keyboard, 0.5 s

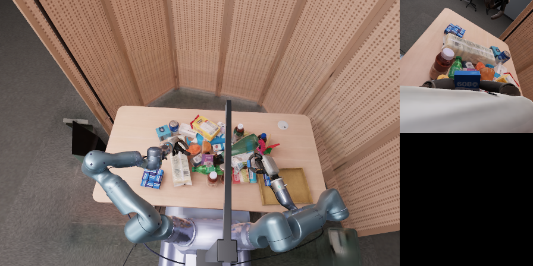R 266 1048 436, -91 39 14, -7 -47 88, 32, tips -26 95 111, -45 126 133, -46 75 91, -54 66 72, -70 68 55. L -56 1019 494, 84 53 -11, -22 52 83, 51, tips -3 88 124, 12 133 140, 18 75 88, 38 80 89, 57 85 83. Camera 1308, 0 86 51, 100 -1 0

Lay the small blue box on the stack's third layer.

R> a107 r26 w34 i8 q6 j24 x20 L> d105 r5 s11 k14 q9 l21 z7
